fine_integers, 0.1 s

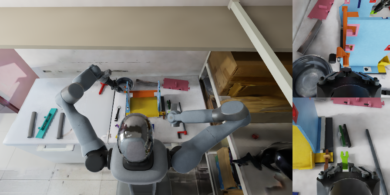R 417 -230 45, 50 -4 -86, -5 -100 2, 15. L 598 173 139, 2 -57 -82, -100 -3 -1, 0. Camera -174 -43 1177, 56 1 -83, 1 -100 -1
41730,-23027,4493,30021,-610,8146,1534,59804,17338,13887,19064,-18515,6068,0

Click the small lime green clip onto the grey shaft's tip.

41560,-21642,6568,30426,-651,8444,0,59806,17322,13892,19052,-18517,6080,0
